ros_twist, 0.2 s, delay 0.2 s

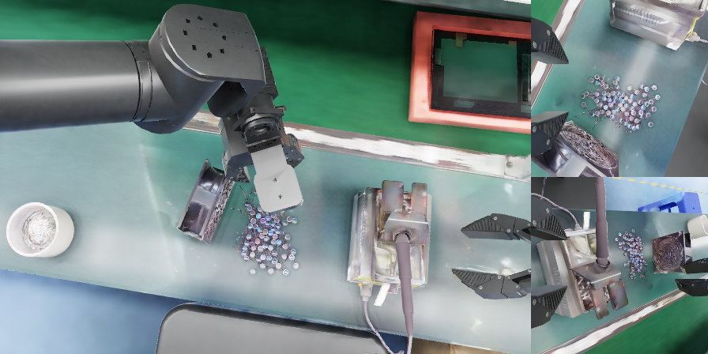R 302 -233 168, 3 65 -76, 98 -17 -11, 57. L 385 71 148, -2 -11 -99, -40 91 -9, 58. Camera 203 43 924, 21 3 -98, 16 -99 0

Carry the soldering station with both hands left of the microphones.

right_twist: {linear: {x: -0.091, y: -0.053, z: -0.106}, angular: {x: -0.05, y: 0.41, z: -0.56}}
right_gripper: {position: 0.056}
left_twist: {linear: {x: 0.043, y: -0.112, z: -0.084}, angular: {x: -0.47, y: 0.17, z: 0.37}}
left_gripper: {position: 0.057}
